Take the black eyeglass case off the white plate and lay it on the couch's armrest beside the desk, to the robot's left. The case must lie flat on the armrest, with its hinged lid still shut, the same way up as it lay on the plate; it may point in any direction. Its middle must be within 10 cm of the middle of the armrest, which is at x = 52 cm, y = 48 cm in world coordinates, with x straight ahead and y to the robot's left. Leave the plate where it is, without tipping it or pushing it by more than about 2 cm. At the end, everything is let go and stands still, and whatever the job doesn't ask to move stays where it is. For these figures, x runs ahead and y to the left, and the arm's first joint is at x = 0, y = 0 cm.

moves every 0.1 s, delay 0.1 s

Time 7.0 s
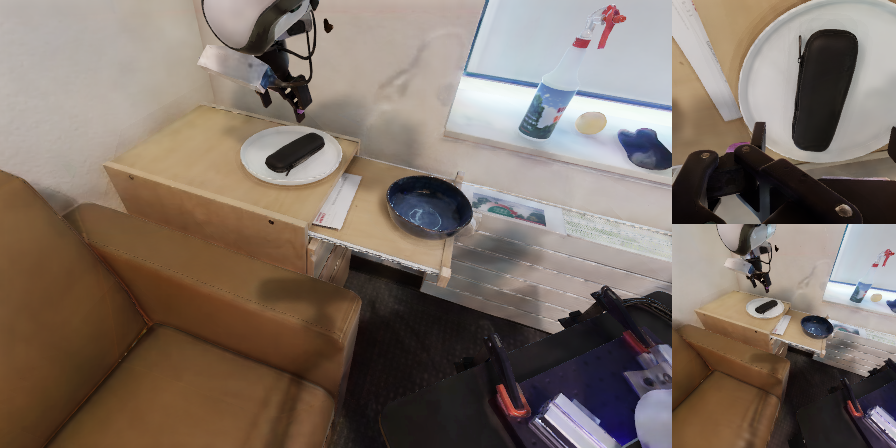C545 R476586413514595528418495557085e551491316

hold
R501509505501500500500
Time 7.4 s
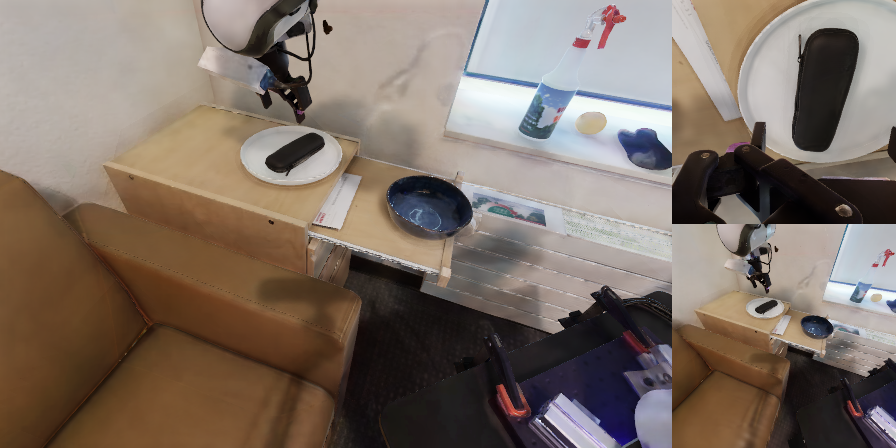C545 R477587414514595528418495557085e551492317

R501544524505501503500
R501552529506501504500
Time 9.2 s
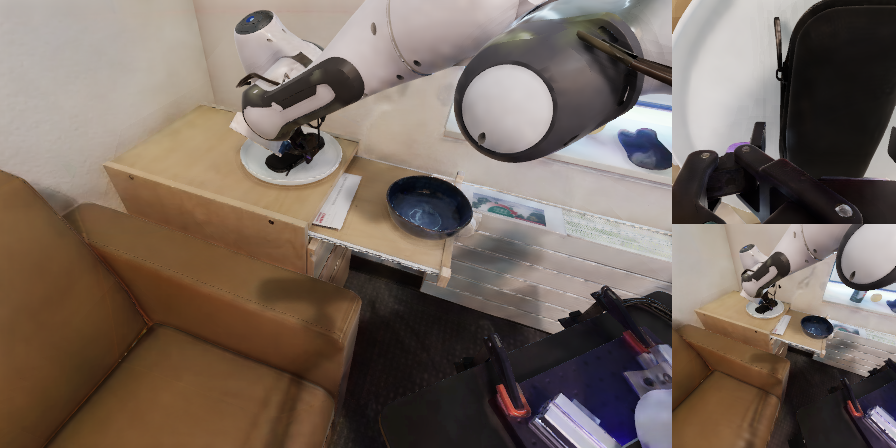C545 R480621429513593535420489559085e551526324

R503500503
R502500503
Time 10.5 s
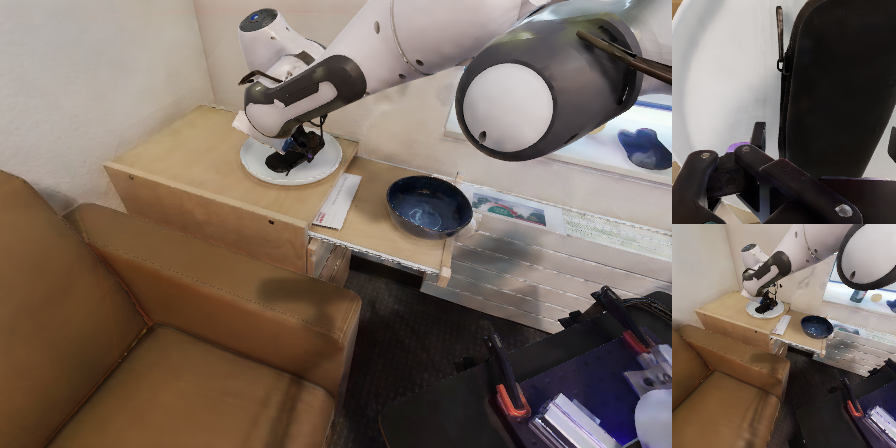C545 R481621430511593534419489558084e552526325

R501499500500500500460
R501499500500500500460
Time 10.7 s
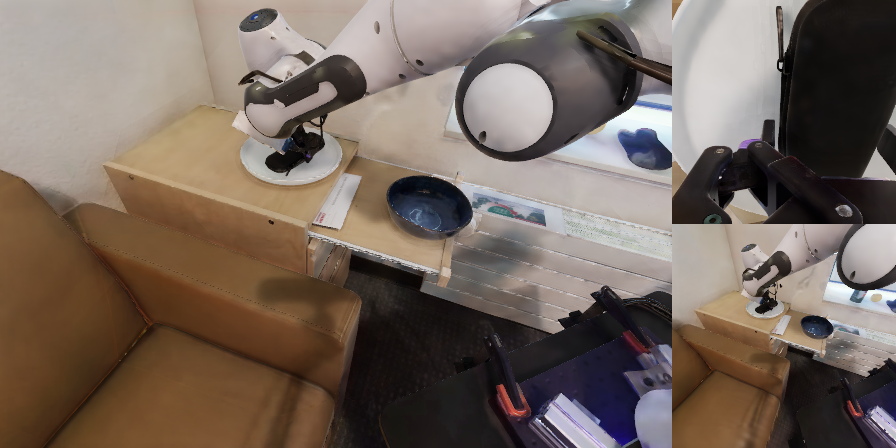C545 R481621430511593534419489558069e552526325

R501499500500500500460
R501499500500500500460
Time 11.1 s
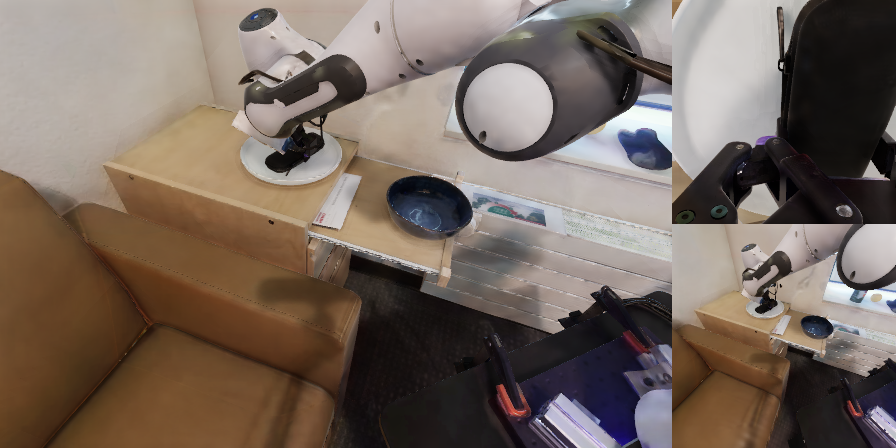C545 R480621430511593534419489558055e552526325

R501488500500500500460
R501476500
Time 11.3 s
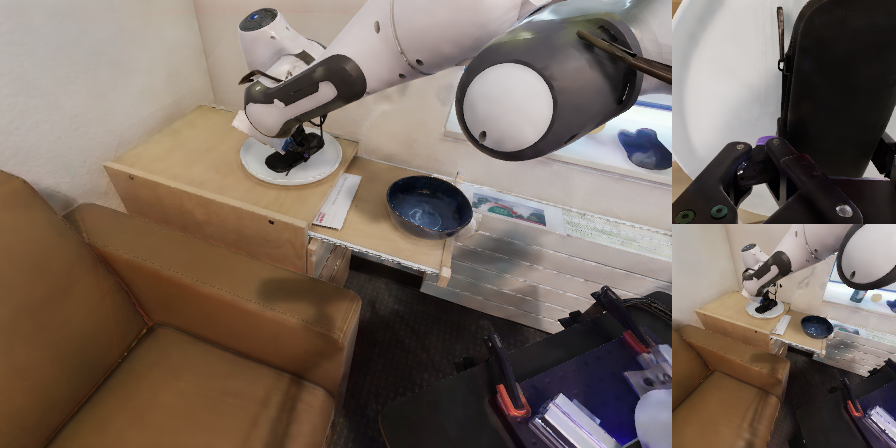C545 R480621430511593534419489558055e552526325

R498459492500496500490
R494444484500493500490
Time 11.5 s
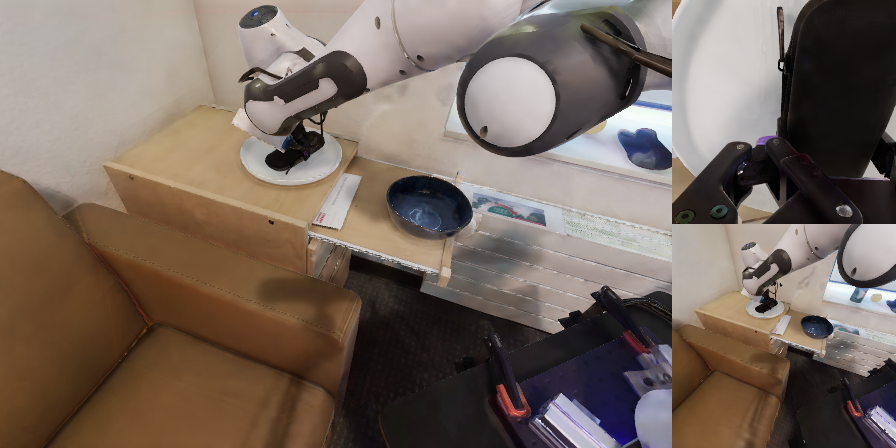C545 R480619430511593534419489558055e552524325

R490448470500485499490
R489457458500479498490
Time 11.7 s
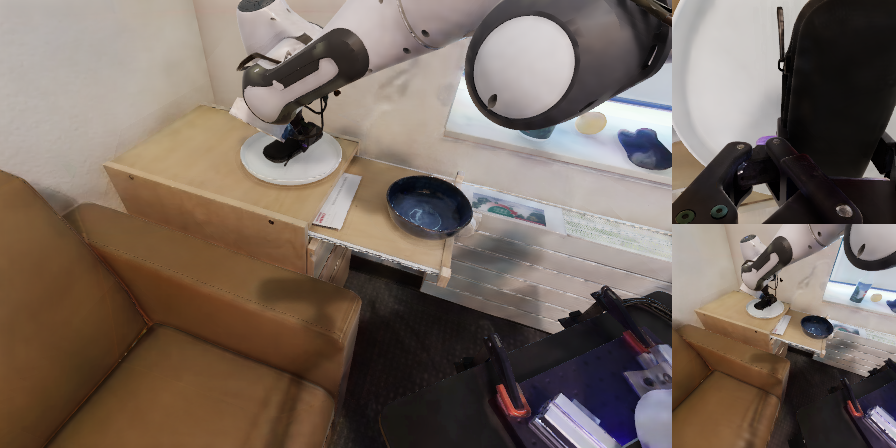C545 R478610430508593535416487553055e551514324

R489472449500475498490
R492484445500473498490
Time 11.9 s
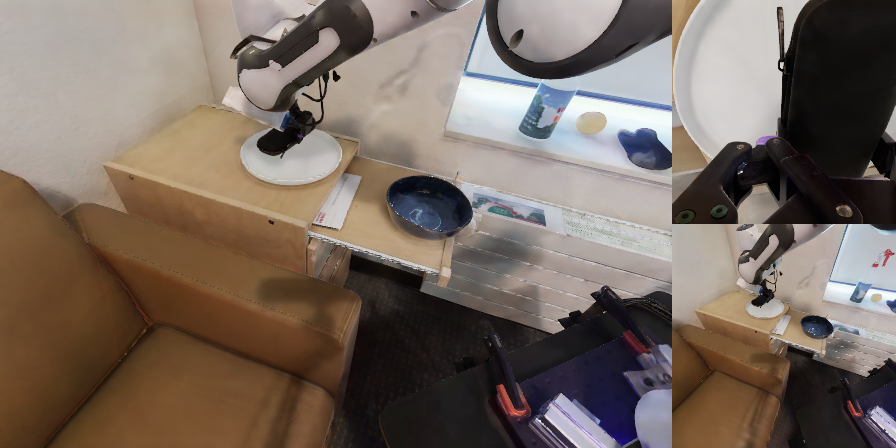C545 R475606426505593536412487546055e551507322

R493492444500472498490
R494494446500471498490
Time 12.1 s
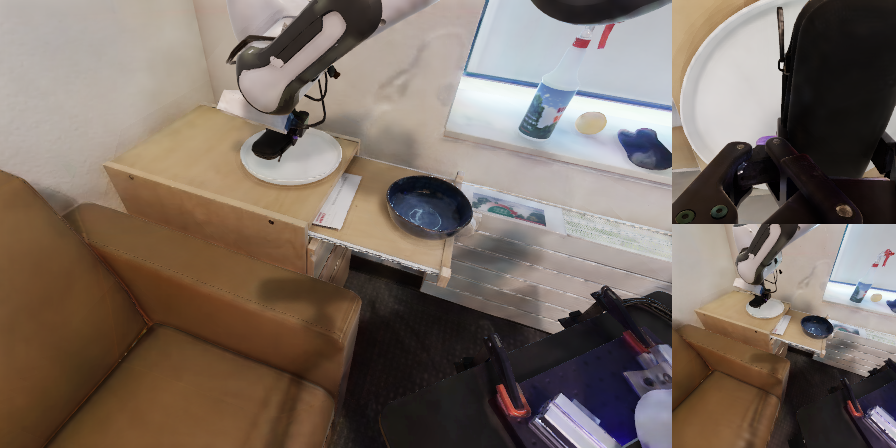C545 R472604419500593536407487533055e551499320

R493494448501471498490
R492493449501471499490
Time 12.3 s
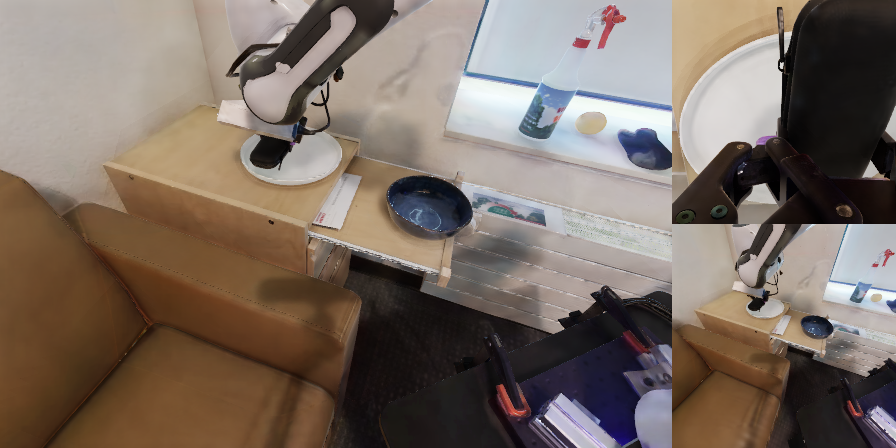C545 R470605411496594535403488520055e552493318

R491493451501471499490
R491492452501471499490
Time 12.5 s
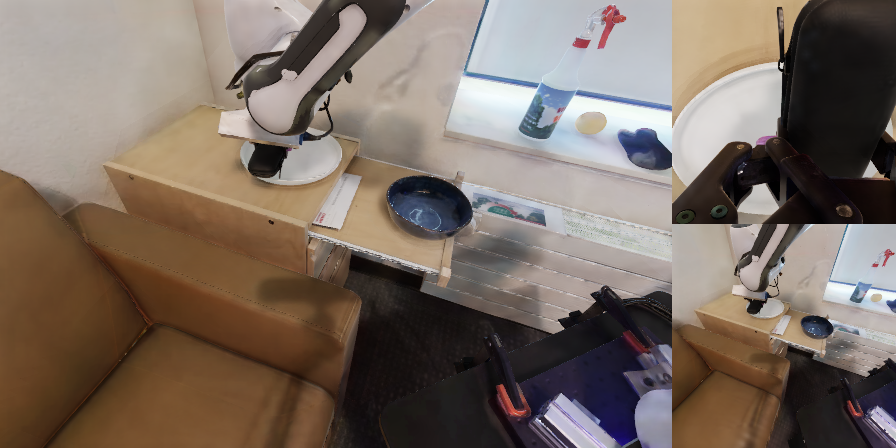C545 R468605404491594534401488505055e553489317

R490492453501471500490
R490492454501471500490
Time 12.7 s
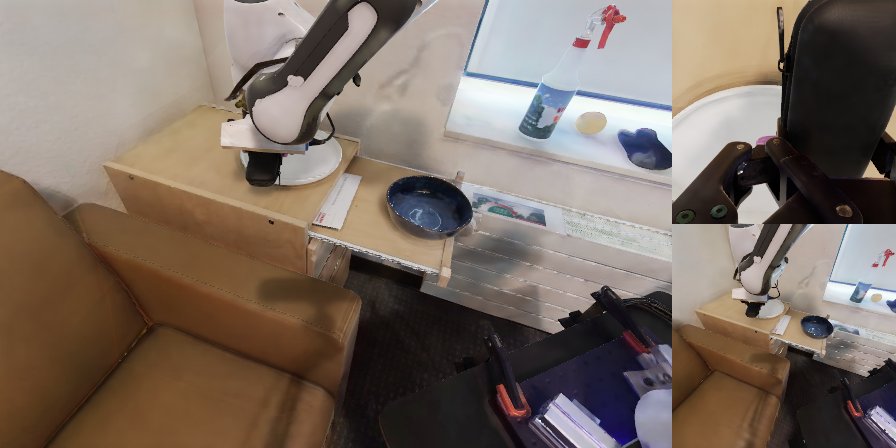C545 R465605397486594532401489491055e554486316

R489492455501471500490
R489492456501471500490
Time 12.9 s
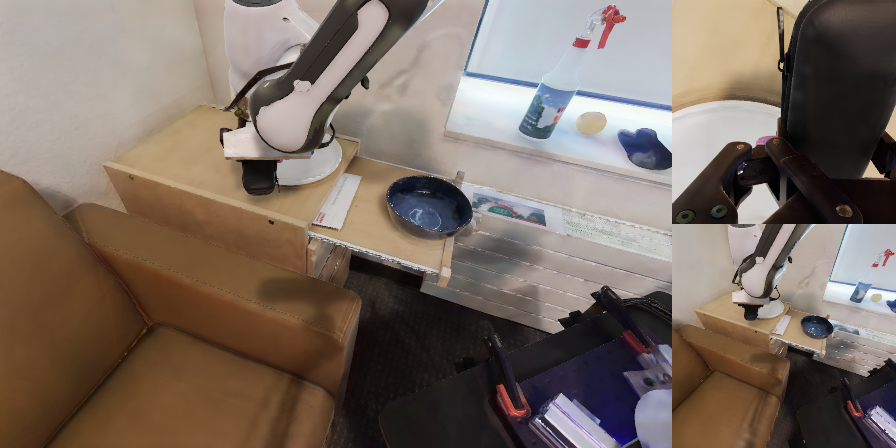C545 R463606390482594529403489477055e555483316

R488492457502472501490
R488493457502472501490
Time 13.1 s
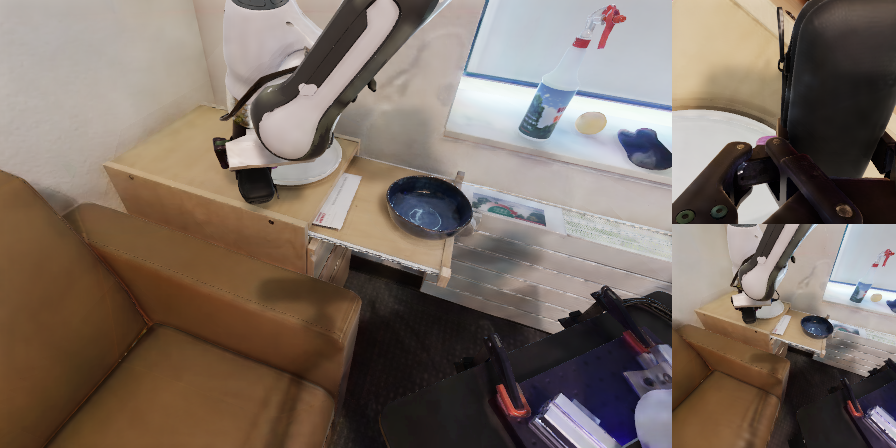C545 R461606383478594526408489463055e557482316

R488493457502472501490
R487493457502471501490
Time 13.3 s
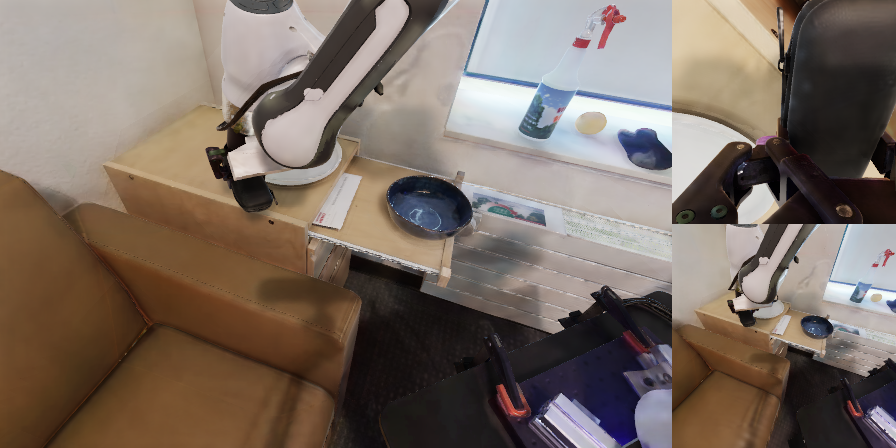C545 R458606376474594523414488450055e558480316

R487494458502471501490
R486495459502471501490
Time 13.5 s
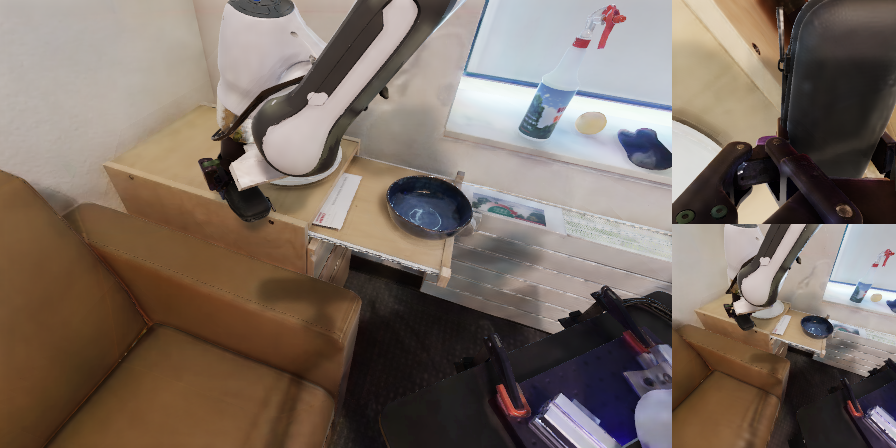C545 R455606368470594517424488436055e559480317

R486499460502472501490
R486503461502472501490
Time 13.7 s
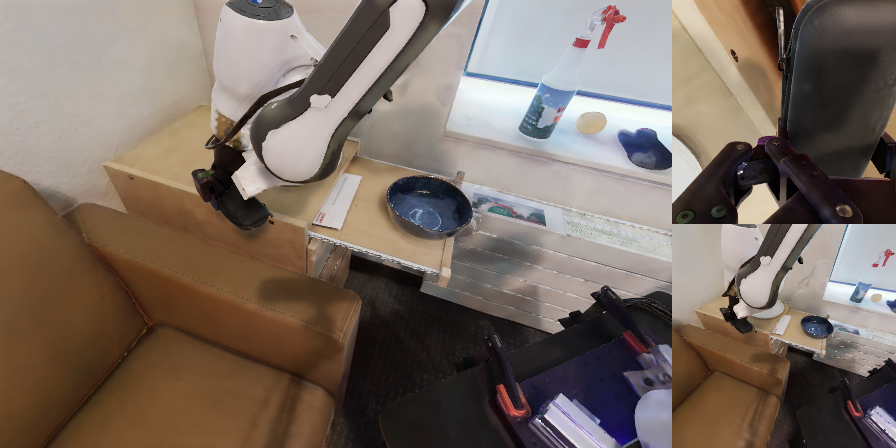C545 R454606362469594514432488428055e560479317

R485511464502472502490
R484519466501472502490
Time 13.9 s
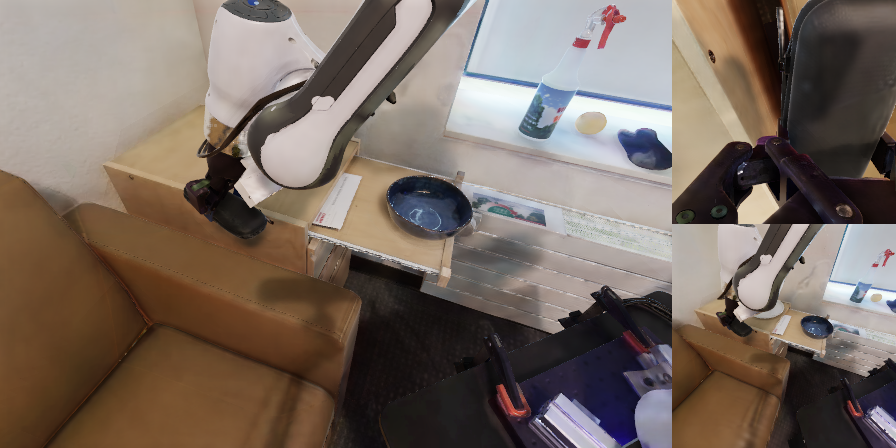C545 R452606356467594510443489419055e561480318

R484530472501476502490
R484539477501481503490
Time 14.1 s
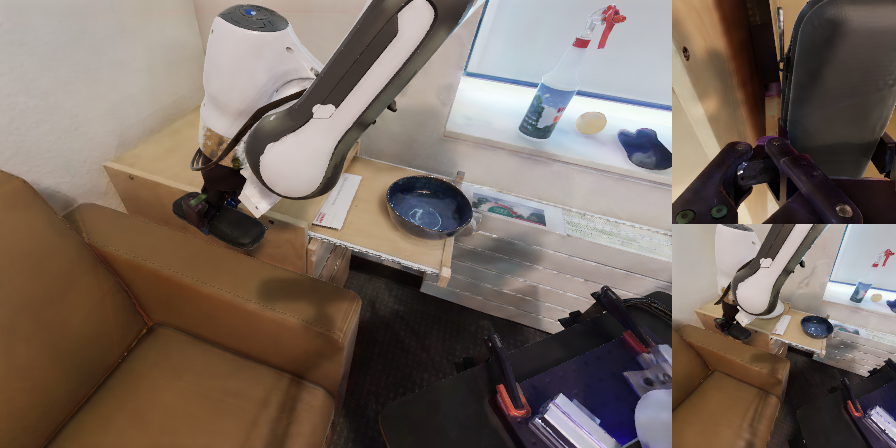C545 R451609350467594505455489411055e561481319

R485541487501488503490
R485540495501494503490
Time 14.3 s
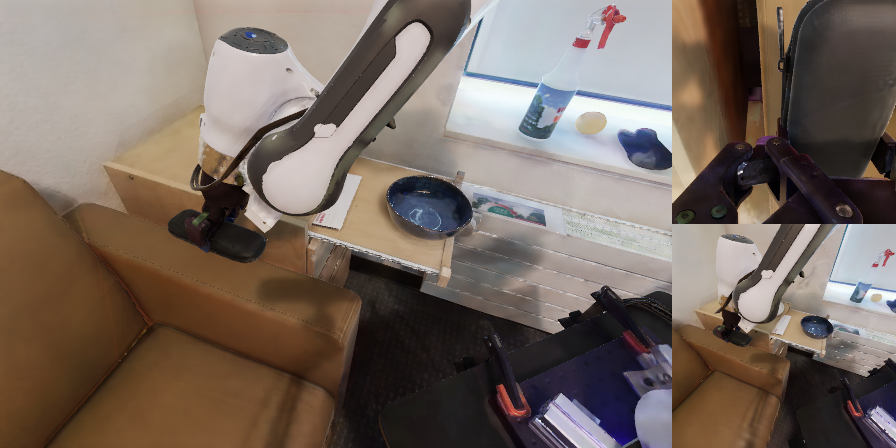C545 R451614345467594501463488408055e560485321

R485534502502497503490
R486528506503498503490
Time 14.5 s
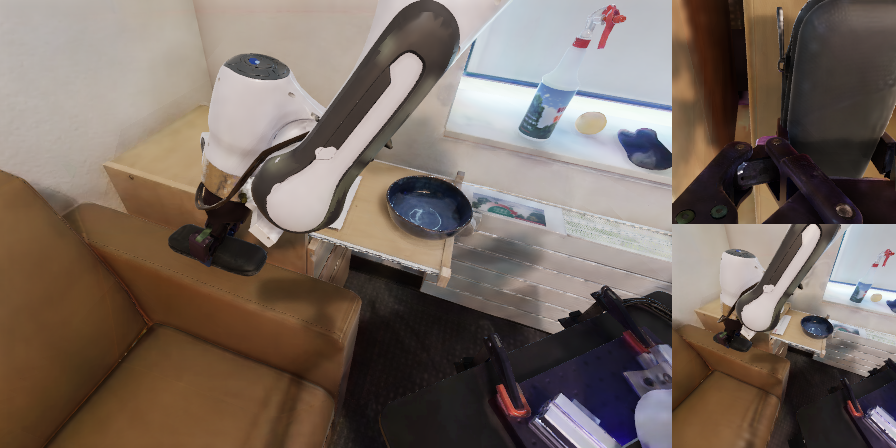C545 R451620343466594499466487407055e559489323

R487521508503499503490
R488516509503499502490
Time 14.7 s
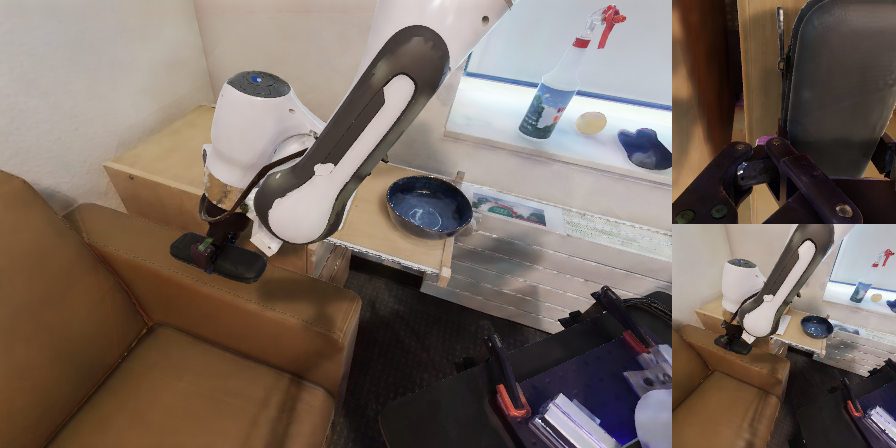C545 R450624342466594499467487407055e558492323

R488512509503500502490
R489509509503500502490
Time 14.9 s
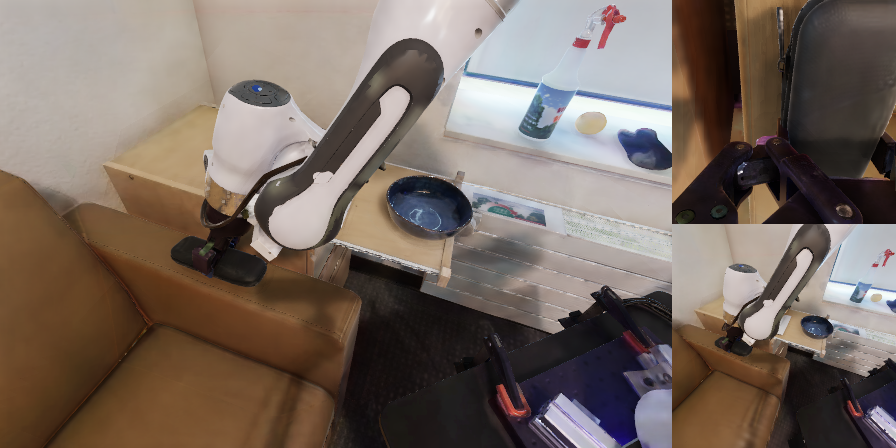C545 R450627342466594498467486407055e557494323

R490506509504500502490
R490504508504499502490
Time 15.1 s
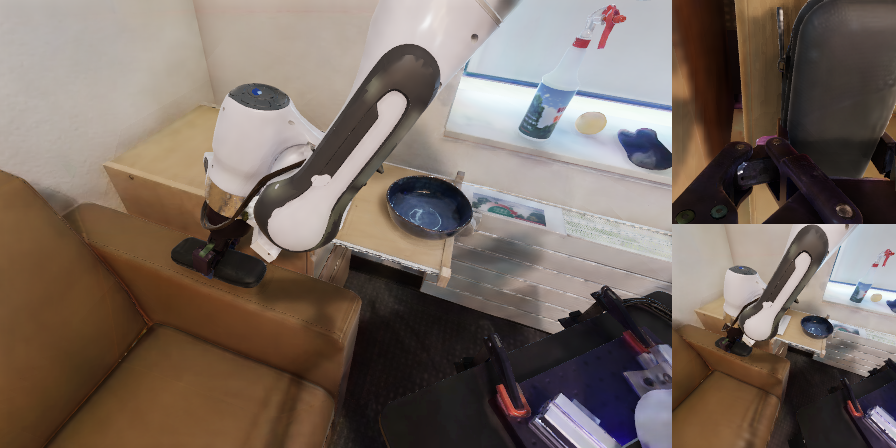C545 R450628342466594498467486407055e556495324

R490503508503500502490
R491502508503500502490
